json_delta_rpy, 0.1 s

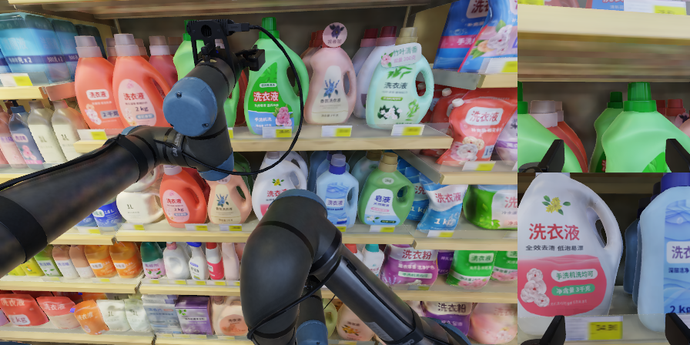R 486 -104 811, 99 -3 13, -4 -100 2, 87. L 519 84 1388, 95 -13 27, -13 -99 0, 88. Camera -110 -5 1388, 88 7 -47, 6 -100 -3

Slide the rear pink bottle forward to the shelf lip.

{"right": {"position": {"x": 0.1, "y": -4.9, "z": 28.8}, "rotation": {"roll": 0.0, "pitch": -0.1, "yaw": -0.3}, "grip": 1.00}, "left": {"position": {"x": -1.6, "y": 3.5, "z": -0.5}}}
